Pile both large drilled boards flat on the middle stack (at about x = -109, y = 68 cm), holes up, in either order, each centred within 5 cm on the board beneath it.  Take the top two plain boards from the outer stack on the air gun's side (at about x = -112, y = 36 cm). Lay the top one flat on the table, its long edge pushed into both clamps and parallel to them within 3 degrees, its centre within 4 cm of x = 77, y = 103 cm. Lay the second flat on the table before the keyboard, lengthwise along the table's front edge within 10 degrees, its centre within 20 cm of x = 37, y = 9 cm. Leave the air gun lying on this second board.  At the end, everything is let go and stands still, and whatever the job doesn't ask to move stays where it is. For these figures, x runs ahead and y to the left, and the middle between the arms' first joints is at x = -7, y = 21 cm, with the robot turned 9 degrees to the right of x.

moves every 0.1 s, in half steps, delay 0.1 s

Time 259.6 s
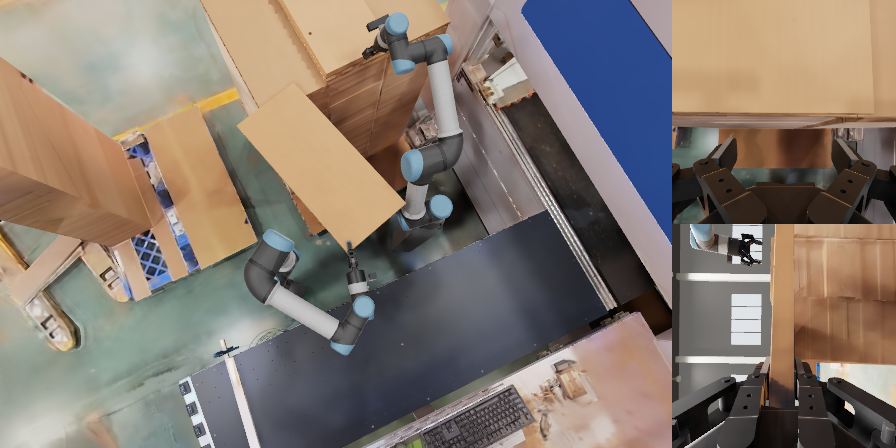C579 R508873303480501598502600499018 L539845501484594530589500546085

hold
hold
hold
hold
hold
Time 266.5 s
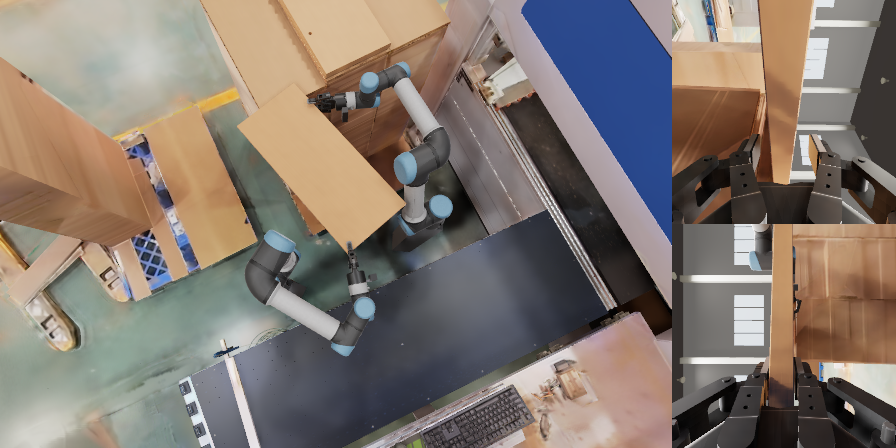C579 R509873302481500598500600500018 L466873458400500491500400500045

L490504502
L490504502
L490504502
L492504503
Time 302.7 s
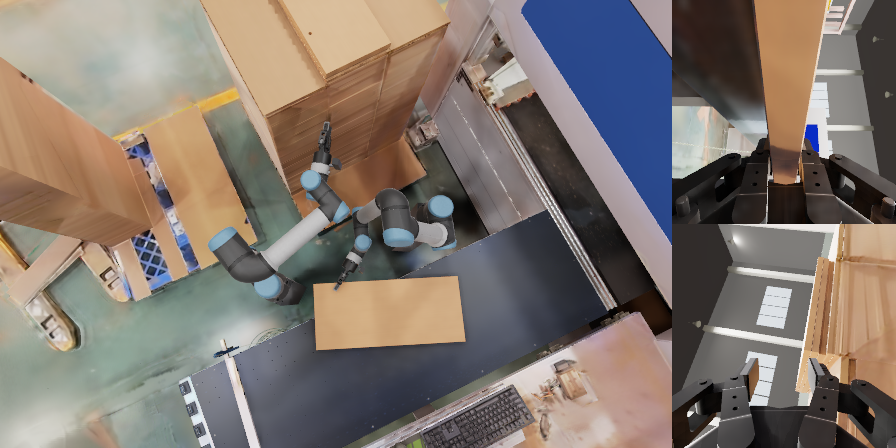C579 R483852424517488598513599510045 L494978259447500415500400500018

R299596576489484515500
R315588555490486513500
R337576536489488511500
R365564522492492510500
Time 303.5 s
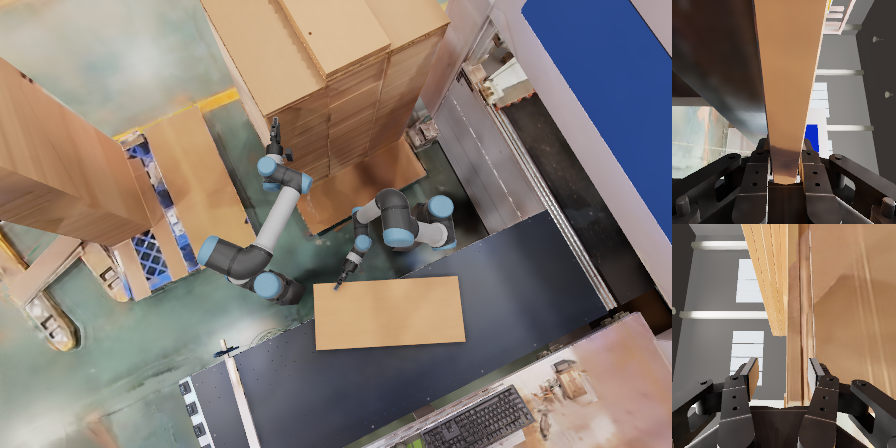C579 R431876440504499600500600501045 L494978259447500415500400500018

R499504502
hold
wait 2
R502502512485500500460 L500500500500498500527
R503500523471500501460 L500500500500498500527
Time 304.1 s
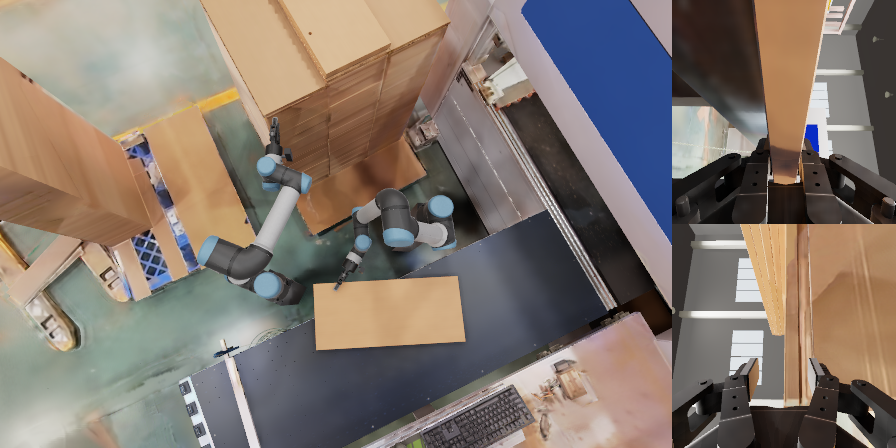C579 R430876440504500600500600500045 L494978259447500415500400500018

R504498521473500502460 L501502498500500500527
R503498514482500501472 L500502511498500499517
R504500512485500500486 L501504522
R504498517480500500500 L504506532
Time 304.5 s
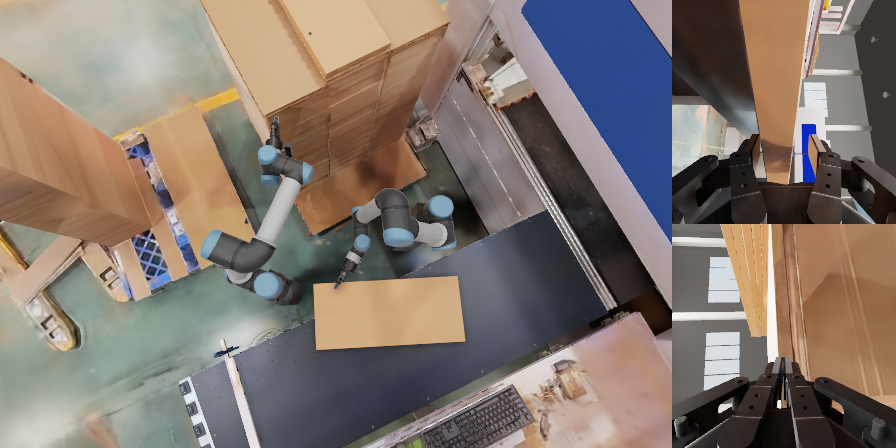C579 R431876443504515599499599485002 L493977260447499415501400500045

R504500517480500500500 L507508531
R502498512487500501500 L505508524
R498500510494500500500 L505506524
R496500509 L506506526
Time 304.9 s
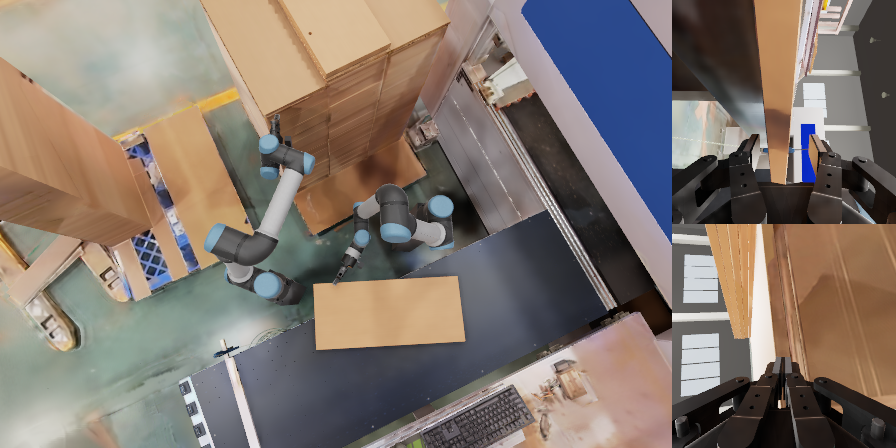C579 R431876446504526597499597474002 L493977266447499415501400501045

R493500512 L506506533
R495498513 L507508531
R494498508 L505506524
R497500507 L506496516
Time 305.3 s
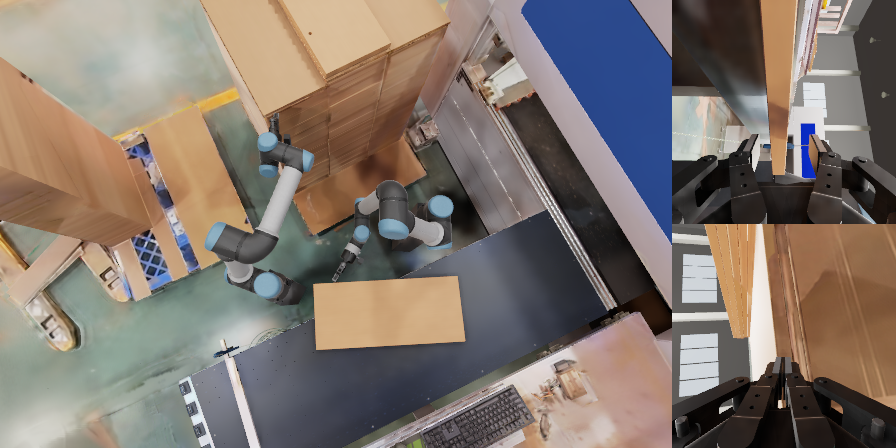C579 R430876448504526596499597474002 L492977271447499415501400500045

R494500508 L505486513
R495500511 L507478514
R494498508 L508484512
R496498505 L508482506
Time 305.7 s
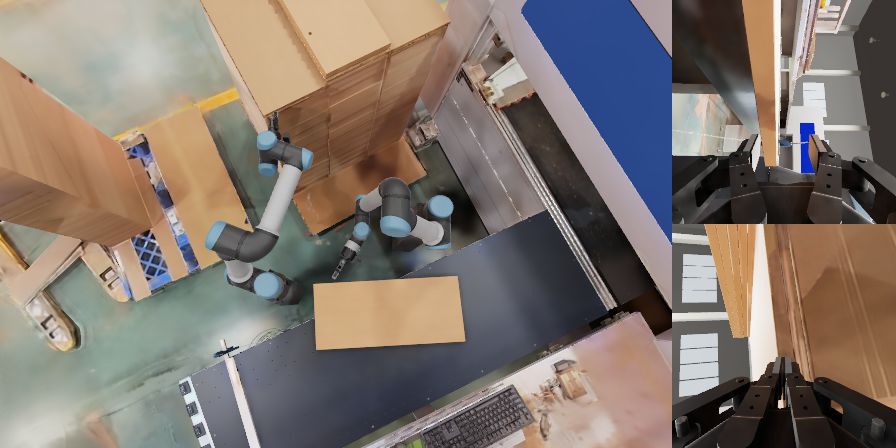C579 R430876449504526596499597474002 L492974274447499415502400500045

R494500504 L507480503
R496500505 L506474500
R496500505 L506474500
R496498505 L507474499
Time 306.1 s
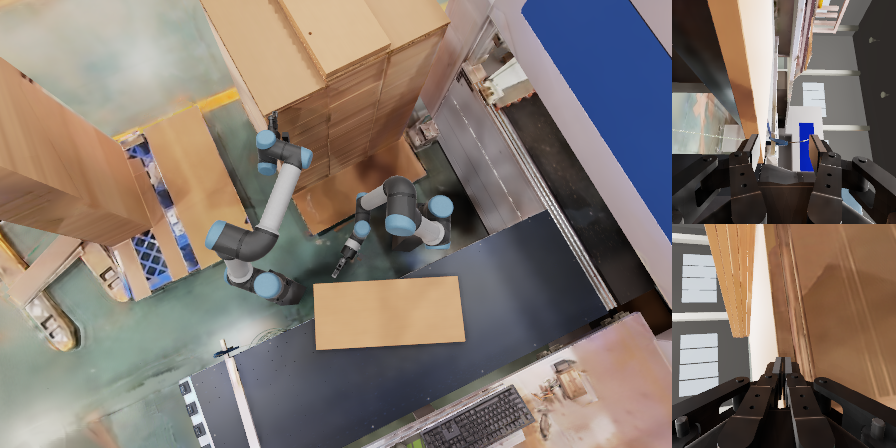C579 R429876450504526596499597474002 L492969275447499415502400500045

R494500504 L508474501
R494498504 L508476501
R490500502 L508476501
R486500503 L507476499
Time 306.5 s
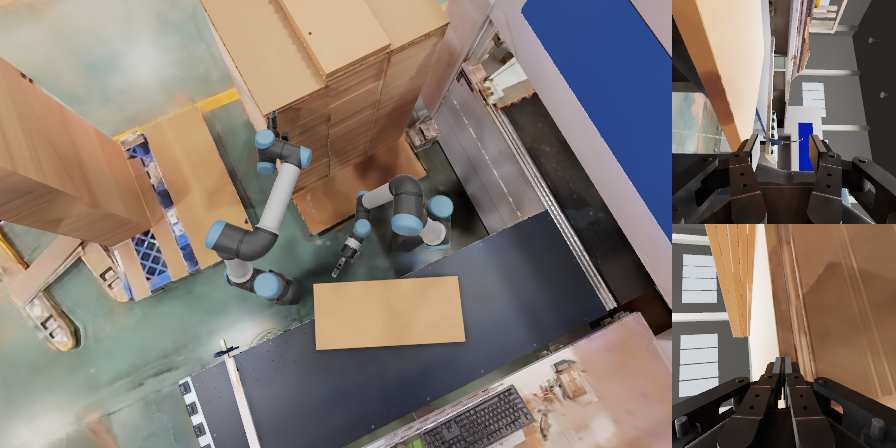C579 R428876451505526596499597474002 L492963276447499415502400500045

R483500504 L506476500
R481500505500502500499 L506476500
R481500505 L506474500
R481500505 L504472500
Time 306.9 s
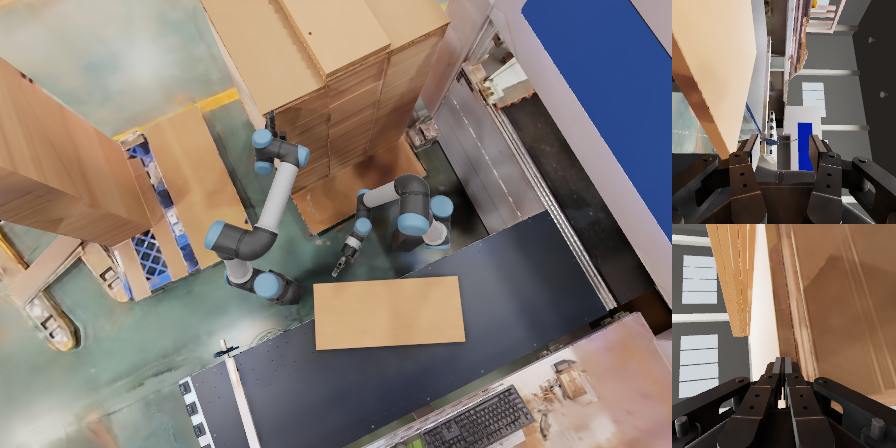C579 R426876451505526596499597474002 L492957276447499415501400500045

R482500506 L504474500
R475500507500502500499 L504488500502500496540
R469502507 L504500500502500496540
R464502509499504502499 L504506500501500498537
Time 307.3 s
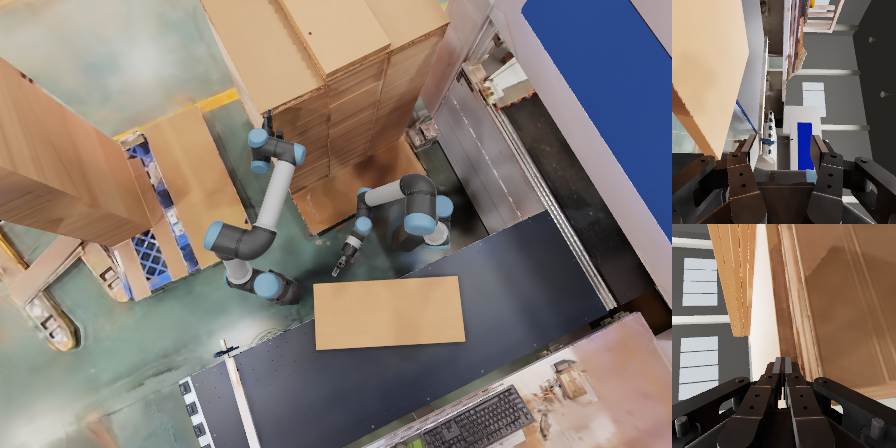C579 R423876452507526596499597474002 L492952276447500415501400500055

R474502506 L504506500499498497524
R473502508 L505506498499498497510
R471502507500502500499 L503506499
R464502509 L503504499
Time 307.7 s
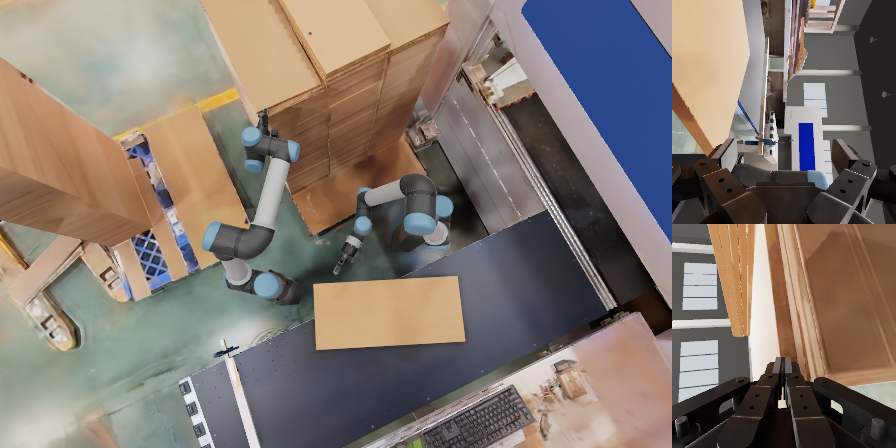C579 R419876453508526596498597474002 L493952276447500415500400500085

R474502506 L503504499
R474502506500502500499
R471502507
R463502511
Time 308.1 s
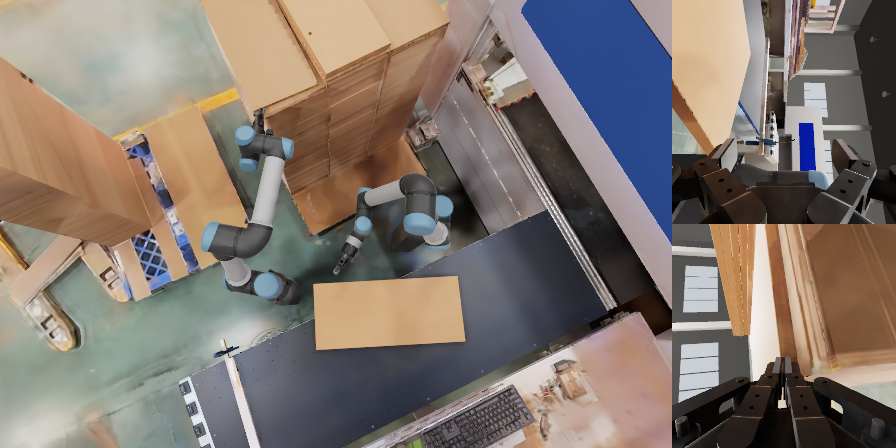C579 R413876454510526596497597474002 L493953276447500415500400500085

R473502508500502500499
R473502508
R471502507
R464502509499502502499
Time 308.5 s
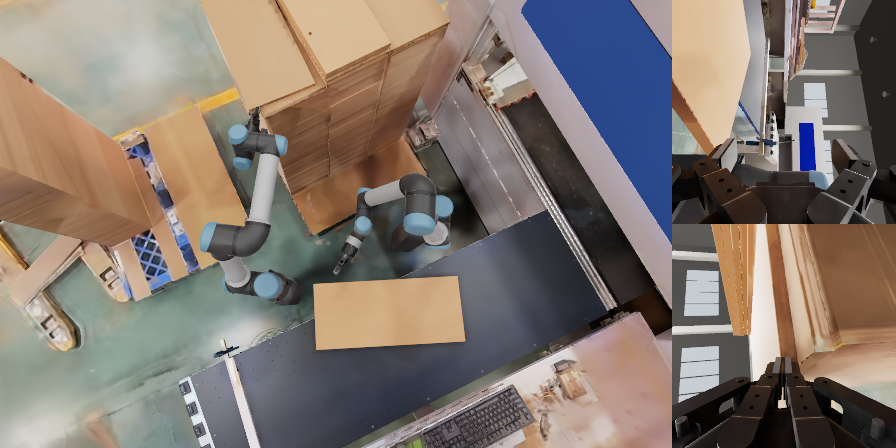C579 R409876455512526596497597475002 L493953276447500415500400500085

R472502505
R472502505
R471502507500502500499
R466502508
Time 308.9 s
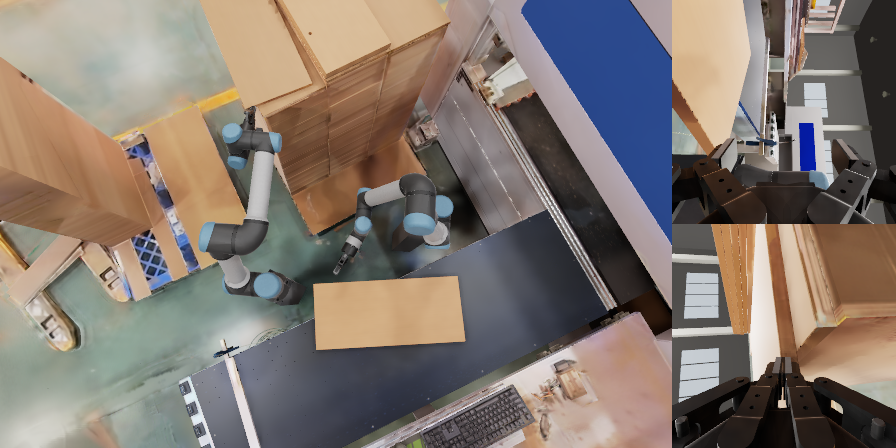C579 R404876456514526596496597474002 L493953276447500415500400500085

R473502508
R488502497
R500504489
R503502488
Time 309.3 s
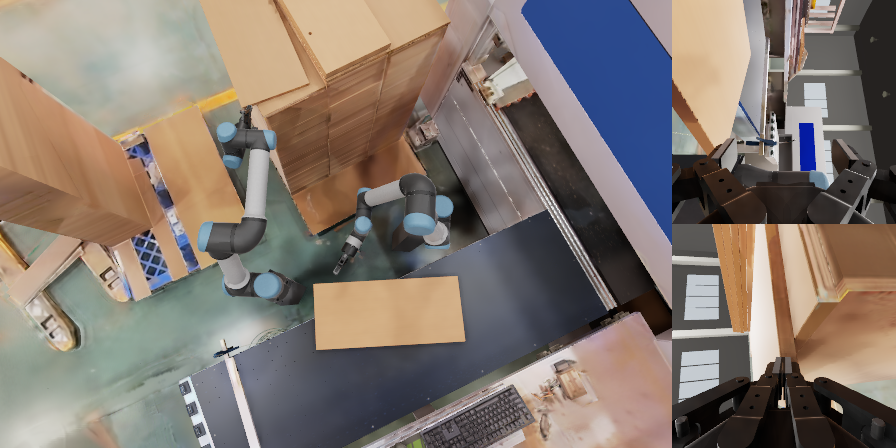C579 R400876457514526595496597474002 L493953276447500415500400500085

R495500491507500499540
R487498495512500498540
R484498491514500497540
R485494494513500499530
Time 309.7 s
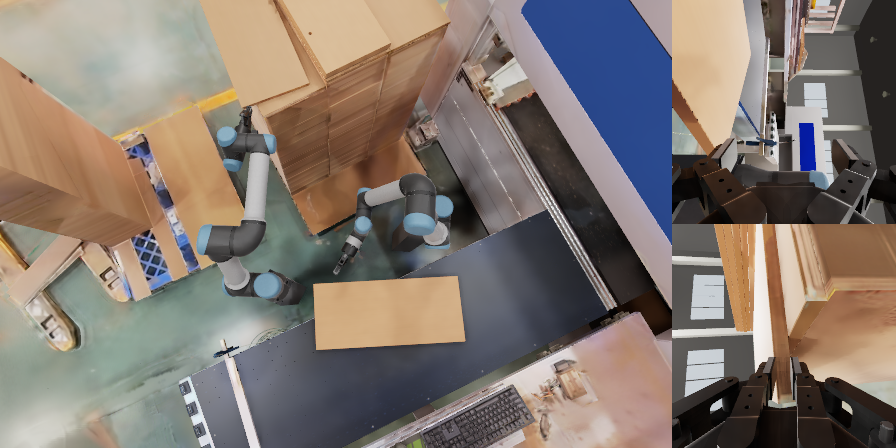C579 R399878456515522596497598478021 L493953276447500415500400500085

R488494493513500499519
R490494494512500498507
R492496492510500498500
R492494494509500499500
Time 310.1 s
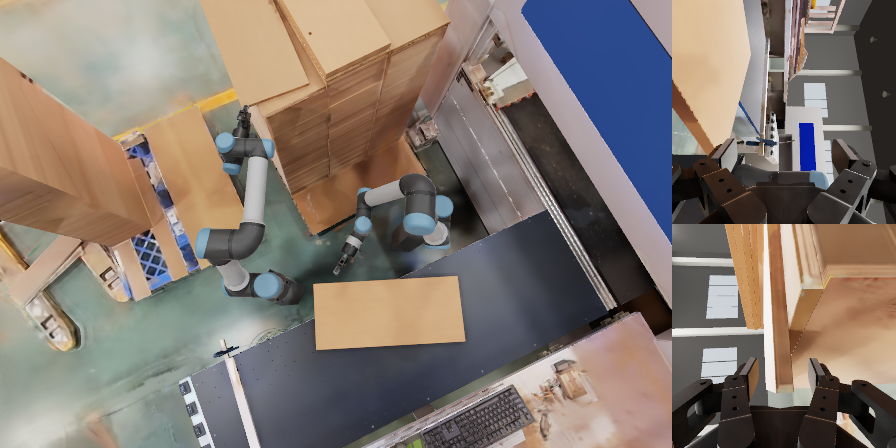C579 R397878455515515598498599485045 L493953276447500415500400500085

R492494494509500499500
R492494494507500499500
R492496492507500499500
R493494495507500499500
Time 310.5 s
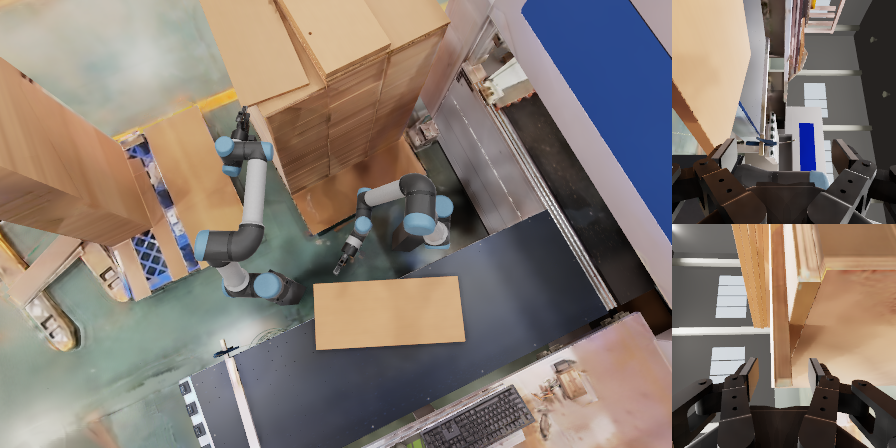C579 R396878454515510598498599490045 L493953276447500415500400500085

R493494495507500499500
R493492495
R494494493504500500500
R495492496506500500500
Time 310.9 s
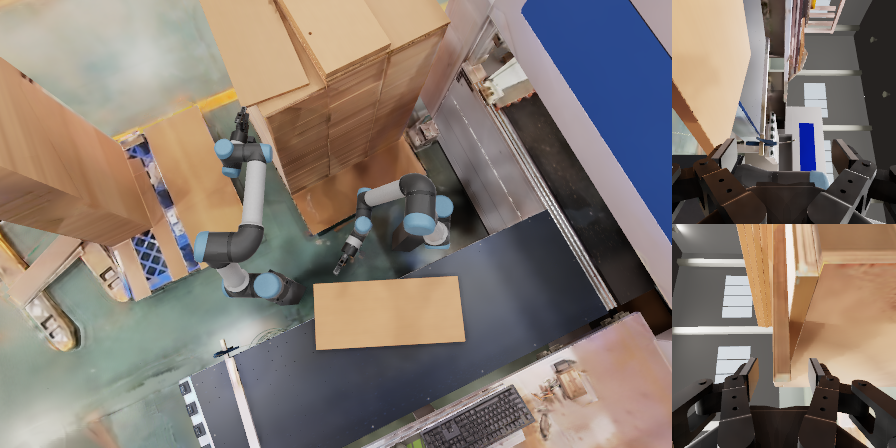C579 R395879454515507599499600493045 L493953276447500415500400500085

R495494496507500499500
R493494495507500499500
R494494493
R494494493506500500500
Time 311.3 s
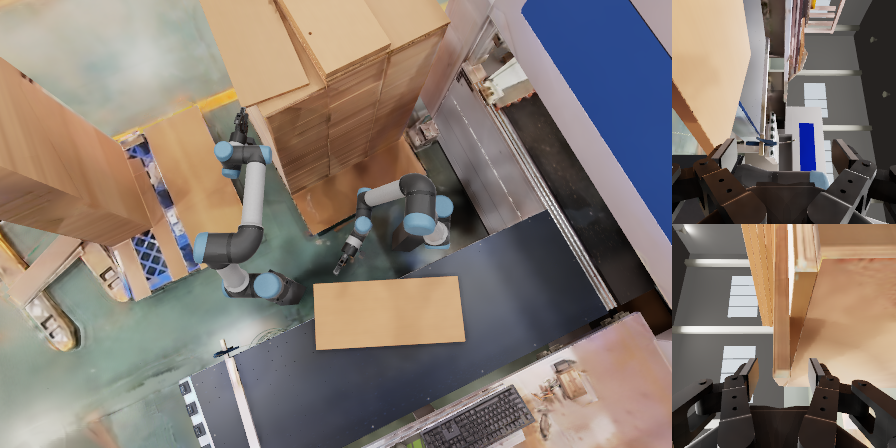C579 R394879454515504599500600496045 L493953276447500415500400500085

R495492496
R493494495507500499500
R497492497
R498494495
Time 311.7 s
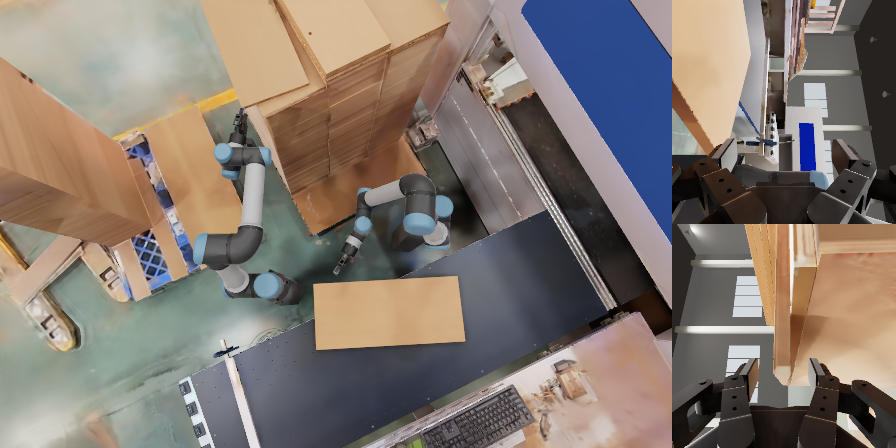C579 R393879453515501599500600499045 L493953276447500415500400500085

R499492497
R499492497
R501492498
R501494498
R501496498
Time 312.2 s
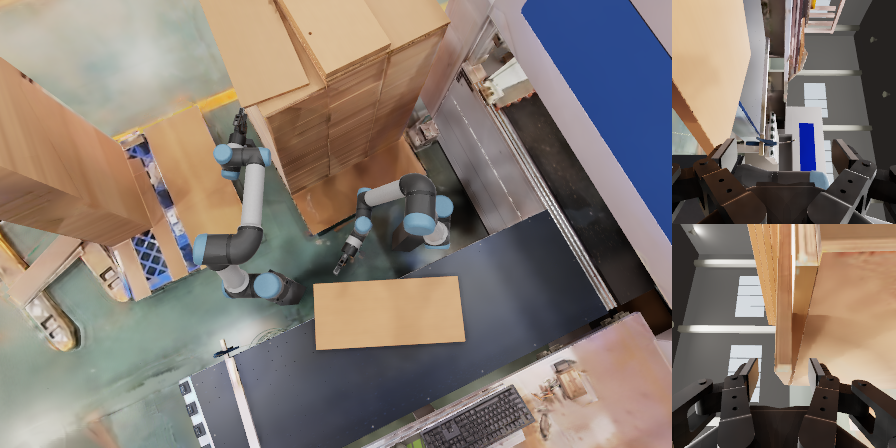C579 R393878453515500599500600500045 L493953276447500415500400500085

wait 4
L499496497501498503500
L497488486502490512500
L496478468506480522500
L497468451509468536500
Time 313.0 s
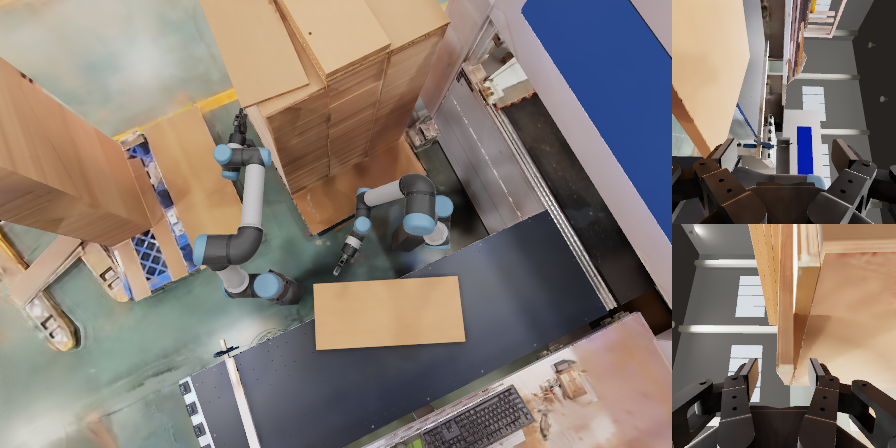C579 R393878453515500599500600500045 L493952274451499413504400499085

L498462438513460547500
L503460432516452559500
L508464430520446567500
L514472430521440574500
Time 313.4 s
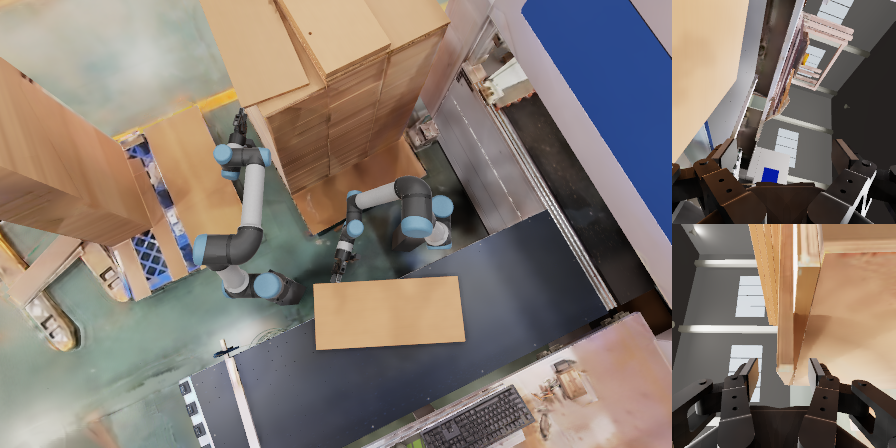C579 R393878453515500599500600500045 L493945263476495403534406496085

L514486434521436578500
L511498442524434584500
L505512452525434586500
L494522463525434586500
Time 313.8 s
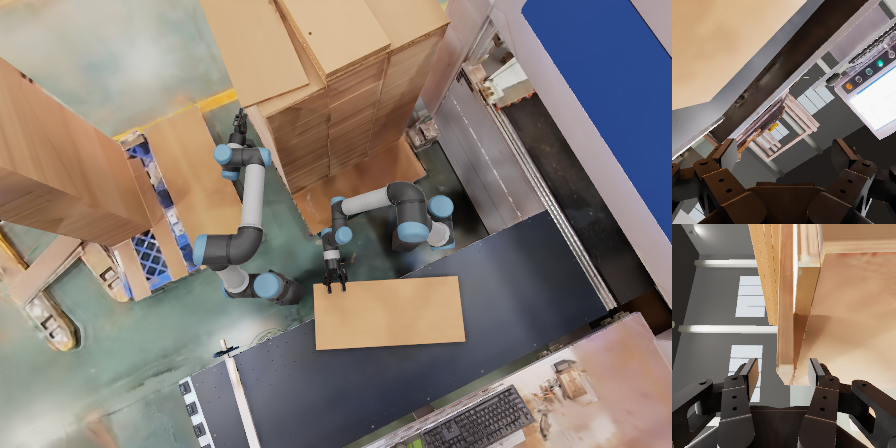C579 R393878453515500599500600500045 L496943252517508402575435508085

L481530473525436586500
L467534480524438584500
L453532487523444579500
L443528491522448572500
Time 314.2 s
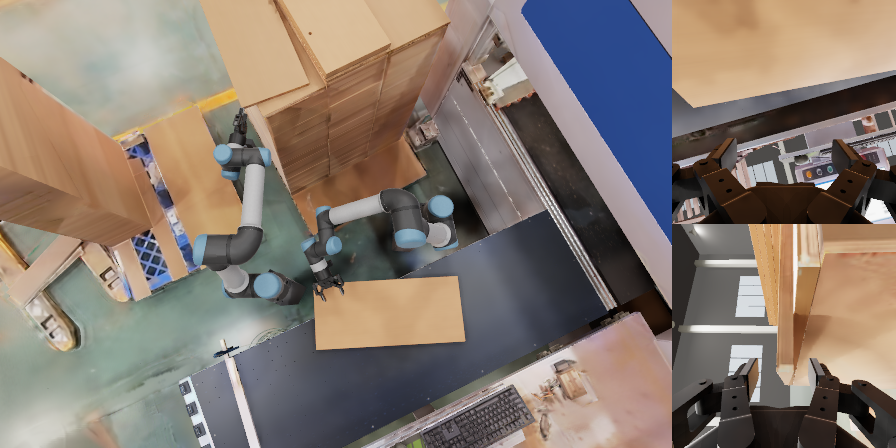C579 R393878453515500599500600500045 L492949247542539418591478536085

L438522493522454566500
L438516493519460558500
L443510496516470546500
L456504497512478533500
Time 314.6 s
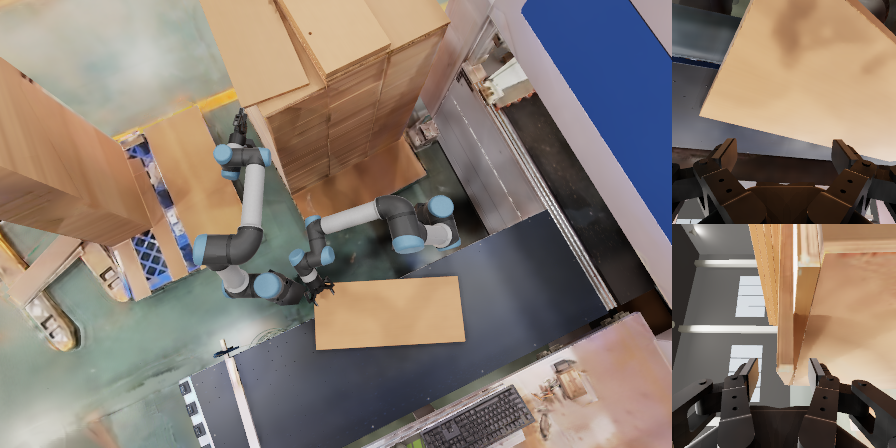C579 R393878453515500599500600500045 L482953246541566438580506559085

L470500498507486520500
L486500498502494510500
L494500500
hold
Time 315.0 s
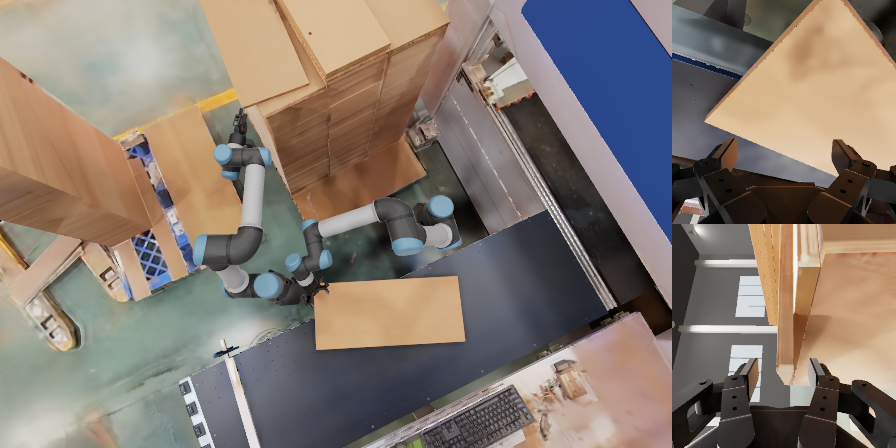C579 R393878453515500599500600500045 L477954245537574444574513566085

hold
hold
L499504497502496505500
L497518492507486514500
L492538484514474528500
